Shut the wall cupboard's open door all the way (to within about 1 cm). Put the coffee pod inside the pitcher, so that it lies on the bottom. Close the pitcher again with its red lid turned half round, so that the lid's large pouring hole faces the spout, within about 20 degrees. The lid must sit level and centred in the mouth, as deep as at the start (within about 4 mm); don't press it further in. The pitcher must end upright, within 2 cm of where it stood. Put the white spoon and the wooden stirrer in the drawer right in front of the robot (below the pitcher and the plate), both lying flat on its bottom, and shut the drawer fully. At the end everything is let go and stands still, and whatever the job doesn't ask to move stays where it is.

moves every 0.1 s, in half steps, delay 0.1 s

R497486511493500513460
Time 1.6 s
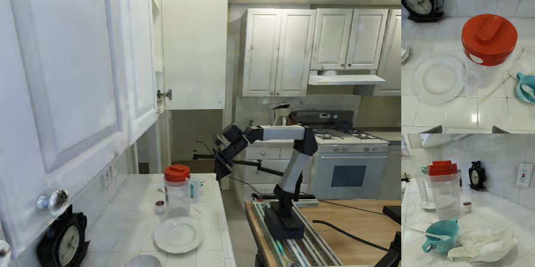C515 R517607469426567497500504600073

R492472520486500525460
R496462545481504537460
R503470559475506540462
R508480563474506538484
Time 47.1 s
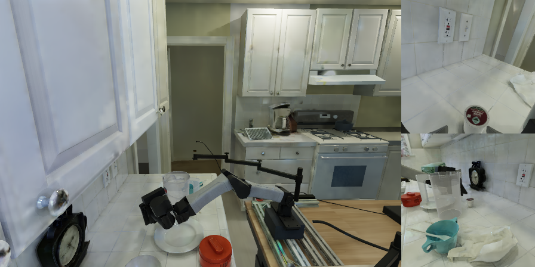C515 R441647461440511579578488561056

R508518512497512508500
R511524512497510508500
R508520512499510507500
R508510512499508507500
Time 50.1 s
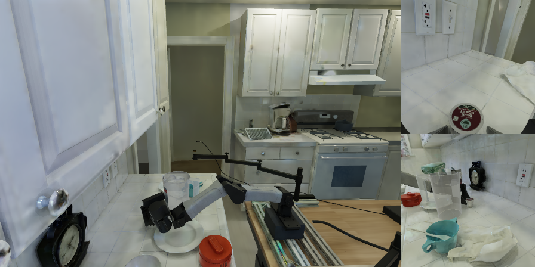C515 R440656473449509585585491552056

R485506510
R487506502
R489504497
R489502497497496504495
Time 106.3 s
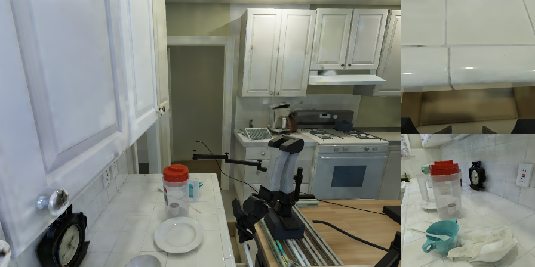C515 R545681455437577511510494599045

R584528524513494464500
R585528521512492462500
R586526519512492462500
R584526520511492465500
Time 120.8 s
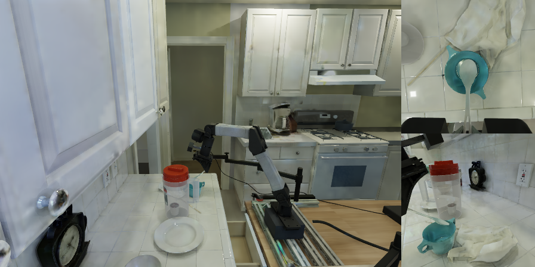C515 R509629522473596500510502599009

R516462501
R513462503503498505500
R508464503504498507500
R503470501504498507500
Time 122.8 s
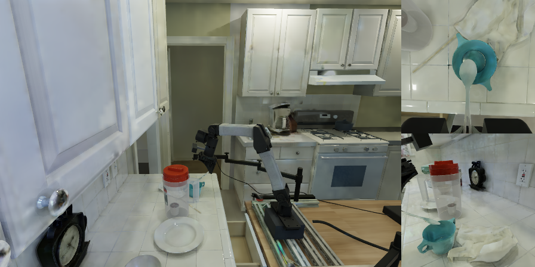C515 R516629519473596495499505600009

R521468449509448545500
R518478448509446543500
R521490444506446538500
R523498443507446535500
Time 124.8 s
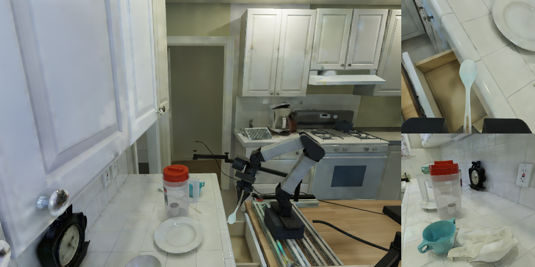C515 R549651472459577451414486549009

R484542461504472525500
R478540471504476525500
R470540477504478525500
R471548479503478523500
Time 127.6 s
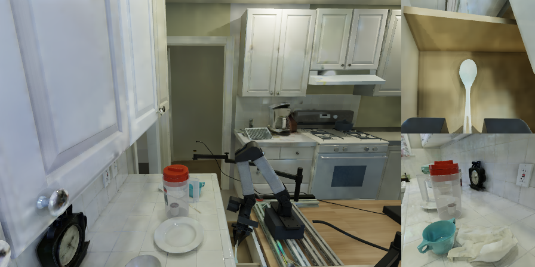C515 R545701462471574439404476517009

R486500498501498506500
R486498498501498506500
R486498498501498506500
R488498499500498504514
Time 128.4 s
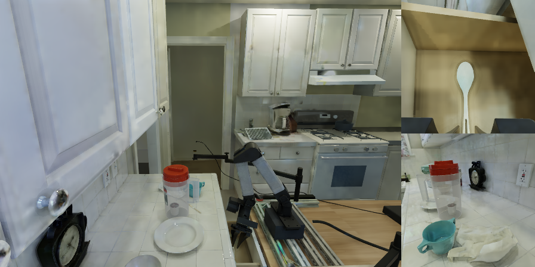C515 R544702462470574439405474516021

hold
hold
hold
hold
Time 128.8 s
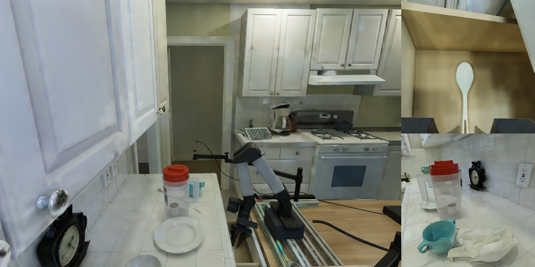C515 R544702461469573439405473516021

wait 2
R512478505507506496500
R522456509517510494500
R529426508521510496500
R534414509521512496500
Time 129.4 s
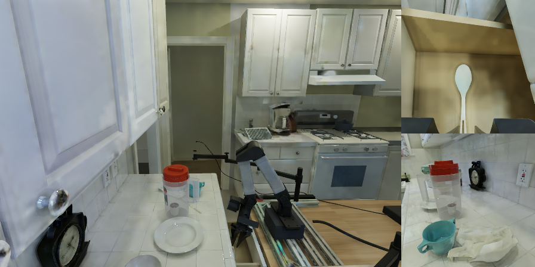C515 R544697461468574441406470514021

R544426511516512492500
R557444511511512487500
R571464511508510480500
R577474510506510477500
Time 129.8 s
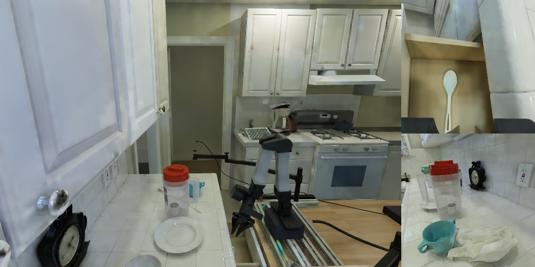C515 R543682460459574446409460513021

R576478508504508478500
R573478507504508478500
R572480508504510478500
R573480510504512478500
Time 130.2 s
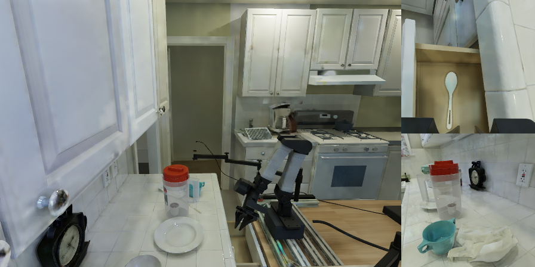C515 R546673460458574447410458513021

R565476512503516476500
R559472515503520476500
R540462522502530474500
R519446528501540475500
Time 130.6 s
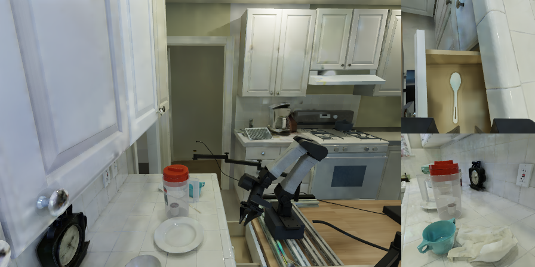C515 R551667461458575449410461517021

R496440536498550474500
R486442539497556472500
R485452541495560469500
R490460541494562462500
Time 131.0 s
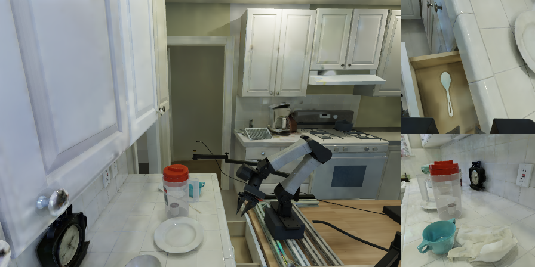C515 R546655464453576456413466535021

R492462542493562461500
R492460542494562462500
R492456542494562462500
R493456544494564462500
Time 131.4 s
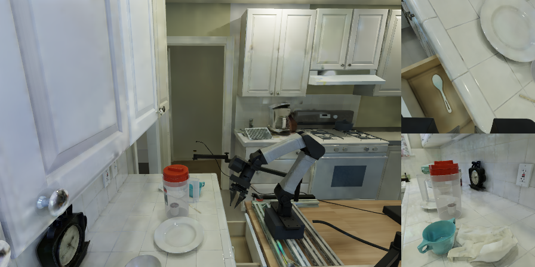C515 R538647468452580464420478556021

R493458544495564464500
R493458544493564465500
R491466548493564470500
R487470549494566471500
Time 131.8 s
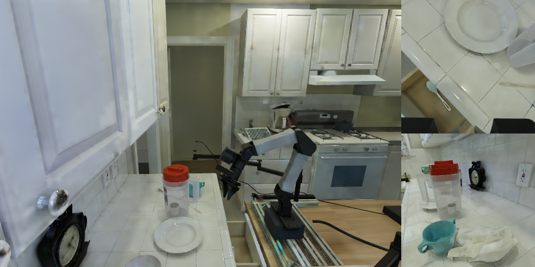C515 R530638473453584472435488575021

R484484553493566474500
R482492552493566477500
R482500557494566479500
R482504557494566480500
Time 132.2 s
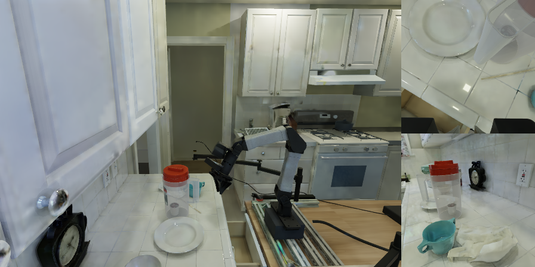C515 R522635479453586481457496590021

R480504557495568482500
R480504557495568482500
R480502557494568483500
R480502557494568483500
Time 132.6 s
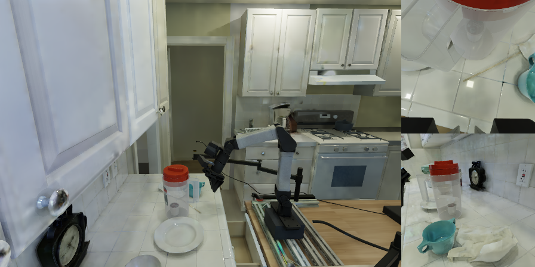C515 R515636486454588491483502599021

R482504557494568483500
R485504555495566482500
R485506555494566480500
R487506554494568480500
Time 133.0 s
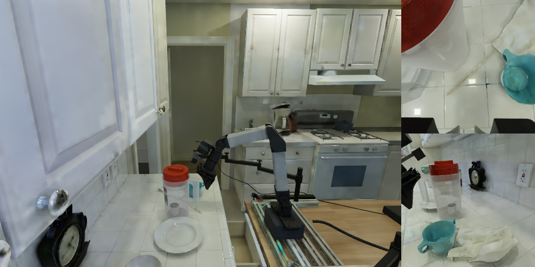C515 R507637494456590500511506599021

R485506555495566482500
R485506555495562482500
R476512546496552484500
R474516536497542486500
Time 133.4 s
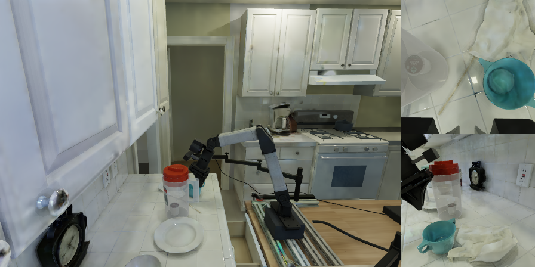C515 R499637501460591508537508593021

R478520527497534486500
R486520521497528486500
R502514517500522487500
R506510512501516488500
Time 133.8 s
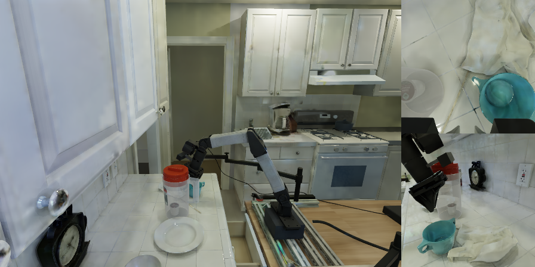C515 R490640505463592511548509587021

R507510510501512488500
R503510510501510488500
R503512510502510490500
R506514508501510488500
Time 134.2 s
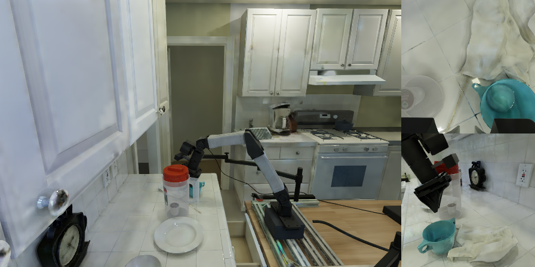C515 R488641505463592511550509586021

R507512505501510488500
R503512505502508490500
R507510505502508490500
R513508504503508489500
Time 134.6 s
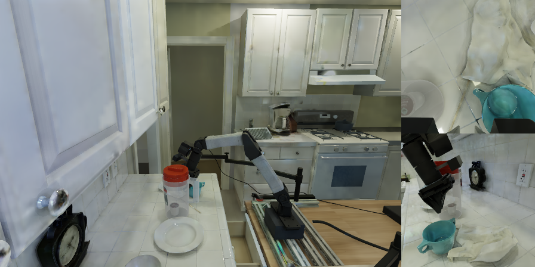C515 R485642506463592511550509586021

R516506505503508489500
R518506504502508490500
R518506504502508490500
R518506504502508490500
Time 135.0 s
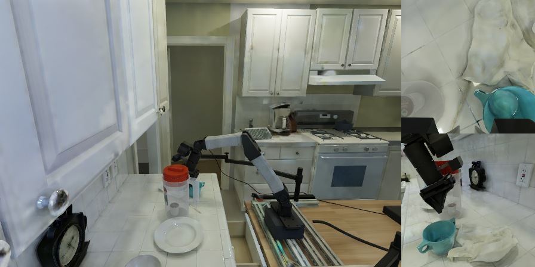C515 R485642506464592512550509586021

R516506505502506490500
R513504503501504493500
R508502503
R504500500
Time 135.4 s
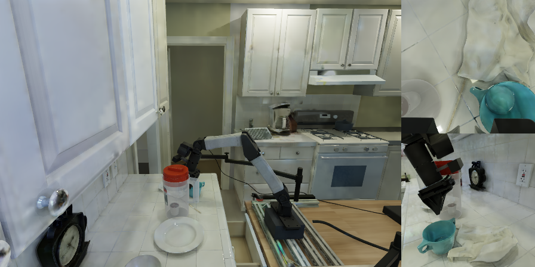C515 R487643506468594513553506585021

R501500502
hold
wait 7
R487512497500502500500
R479526495498506501500
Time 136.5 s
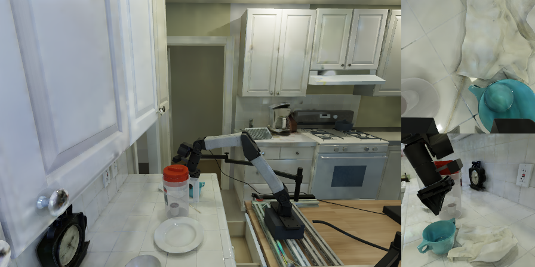C515 R487643506469594513554506584021

R474538493497506499500
R473546491499506498500
R475530490
R473522491502504504500
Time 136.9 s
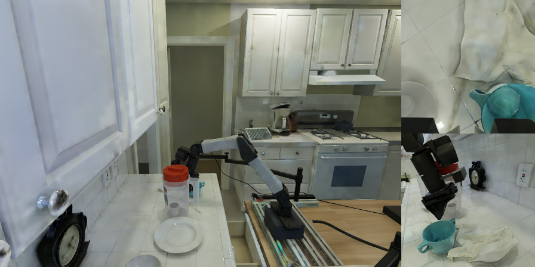C515 R486650506473595512556505583021

R470514495501506506500
R468516499501506506500
R472516499501504506500
R476514497503504505500
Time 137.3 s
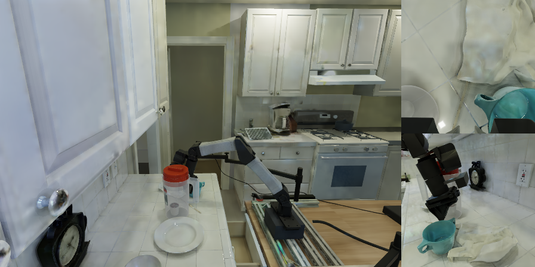C515 R484653505474596512557505582021

R476512497
R473512496503502505500
R473514496
R474516498
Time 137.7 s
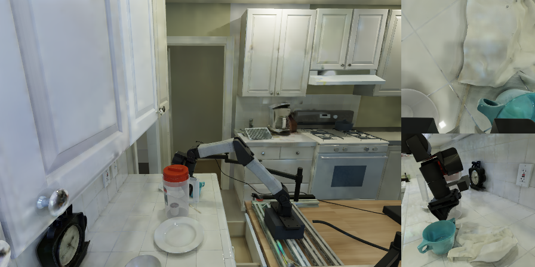C515 R483655504474596512558505581021

R479510498
R479504499503502505500
R481498498503502505500
R482496500503502505500
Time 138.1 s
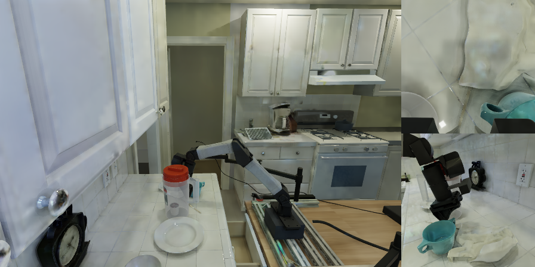C515 R482657504475596512558505581021

R486498498
R489502497
R492504497
R493502499
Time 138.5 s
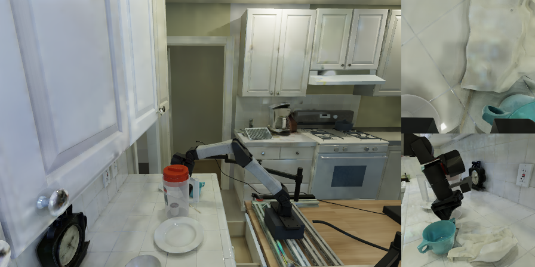C515 R481657504474596513558505581021

R494500501
R495498503
R495498503
R496498502
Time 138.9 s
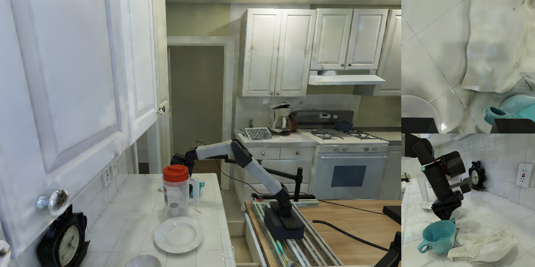C515 R481657504474596513559505581021

hold
hold
hold
hold
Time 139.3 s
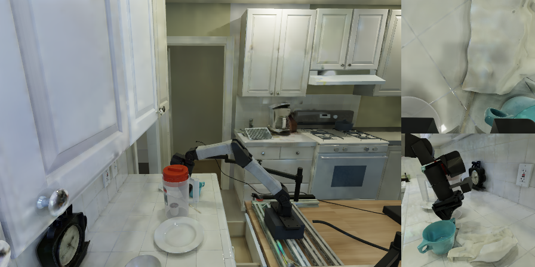C515 R480657504473595514559505581021

hold
R499508498
R496518497
R495528498
R495538496
R502538495
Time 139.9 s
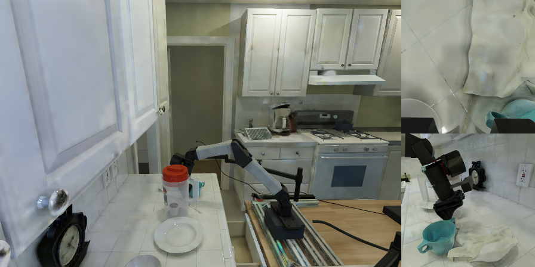C515 R478657504471595514558506581021

R508534494
R512532492497498495500
R514534493496498493500
R516538492496498493500
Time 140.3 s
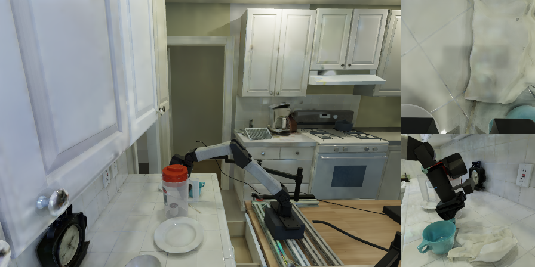C515 R477659505470594515559506581021

R516538492496498493500
R518536491498498492500
R516530492498498492500
R516524492496498493500
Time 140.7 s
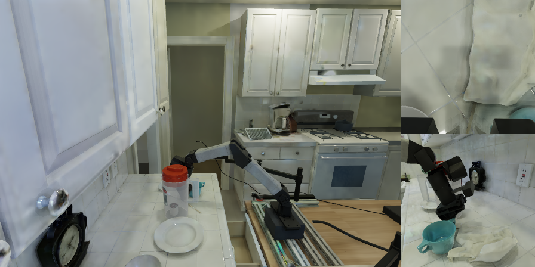C515 R477661505470594515559506581021

R516524492496498493500
R516524492498498492495
R518524491497498490495
R516522492498498492495
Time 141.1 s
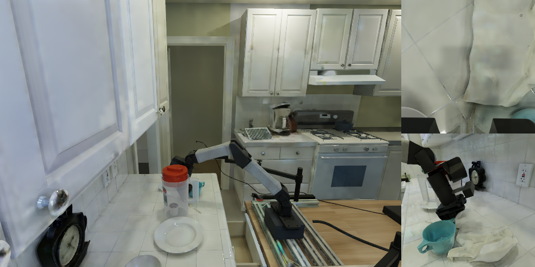C515 R477662505470594515559506581016

R514516493497498495495
R511510495497498495495
R507506492496498497495
R503506489
